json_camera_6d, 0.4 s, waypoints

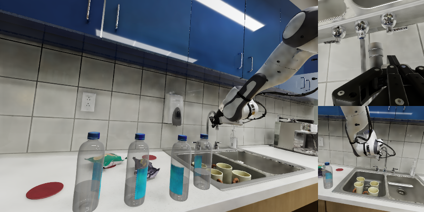R 395 144 931, -16 70 70, -99 -11 -11, 1. Camera 271, 8 -99 6
{"arm": {"position": [0.395, 0.144, 0.931], "rotation": [-0.003, 0.710, -0.704, -0.987, -0.114, -0.111], "gripper": 0.001}}

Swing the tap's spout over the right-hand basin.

{"arm": {"position": [0.471, 0.150, 0.924], "rotation": [0.071, 0.733, -0.676, -0.974, -0.096, -0.207], "gripper": 0.001}}
